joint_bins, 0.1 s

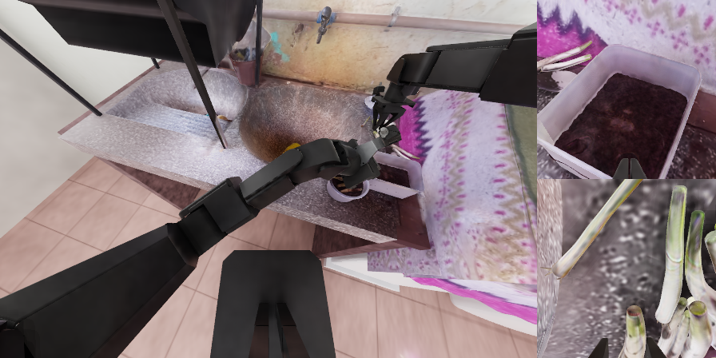R joints -89 38 116 -55 -110 -14 82, 641 -364 32, -25 0 -97, -1 -100 1, 20. L joints 32 4 -56 95 35 -18 -48, 430 -246 82, 10 -92 -38, -99 -10 -1, 1. Torso joints 60. Base. Camera 217 26 398, 50 0 -87, 0 -100 0

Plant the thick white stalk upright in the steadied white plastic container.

129 128 128 128 128 128 127 52 128 128 128 128 128 128 128 4 128 128 128 128
